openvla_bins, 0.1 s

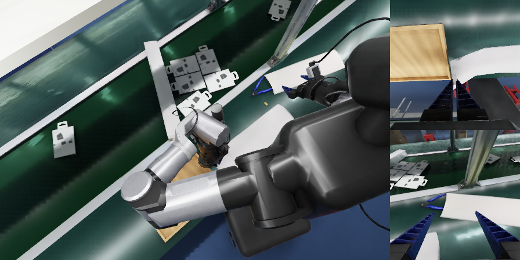R 435 -214 1020, -41 -48 78, 87 -47 17, 103. L 87 135 909, 16 49 86, 78 -59 19, 9. Camera 1004, 0 -30 -95

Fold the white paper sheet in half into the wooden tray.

128 128 128 128 128 128 255 115 134 117 128 128 128 0
